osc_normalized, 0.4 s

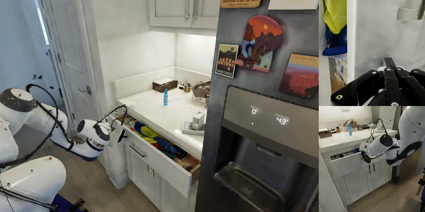R 671 211 -135, 77 -17 -62, -61 12 -78, 0. Camera -82 -460 581, 79 43 -45, 48 -88 0

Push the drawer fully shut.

[0.286, -0.099, 0.004, 0.002, -0.008, -0.021, 0.99]
